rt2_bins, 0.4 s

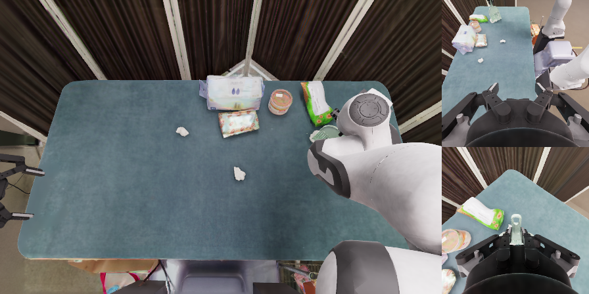R 586 -443 153, 32 -36 -88, -75 -67 0, 20. L 325 378 319, 1 -56 -83, -100 -3 0, 85. Camera 234 -36 850, 37 0 -93, 2 -100 0

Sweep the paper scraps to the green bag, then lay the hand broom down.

0 122 154 149 138 134 113 255 128 128 128 128 128 128 0
